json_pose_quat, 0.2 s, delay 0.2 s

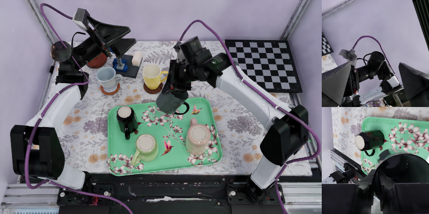R 309 10 237, 33 62 -72, 20 -79 -59, 8. L 377 120 427, 51 -81 29, -44 4 90, 88. Camera -182 7 948, 51 2 -86, 0 -100 -3
{"right": {"position": [0.309, 0.010, 0.237], "rotation": [0.325, -0.926, -0.039, -0.190], "gripper": 0.008}, "left": {"position": [0.377, 0.120, 0.427], "rotation": [0.719, 0.592, 0.063, 0.357], "gripper": 0.088}}

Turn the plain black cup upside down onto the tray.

{"right": {"position": [0.302, -0.005, 0.331], "rotation": [0.518, -0.842, 0.037, -0.146], "gripper": 0.000}, "left": {"position": [0.338, 0.106, 0.383], "rotation": [0.719, 0.593, 0.065, 0.356], "gripper": 0.089}}
